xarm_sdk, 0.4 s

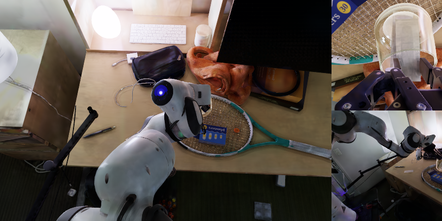R 784 112 114, 51 -27 -82, 47 88 0, 34. Camera 337 71 967, 36 16 -92, 40 -92 0
arm.set_servo_cartesian([784.4, 112.2, 114.2, 180.0, 35.0, 152.1])
arm.set_gripper_position(330)

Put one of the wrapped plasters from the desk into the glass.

arm.set_servo_cartesian([778.8, 108.5, 121.8, 179.8, 35.4, 151.2])
arm.set_gripper_position(3)
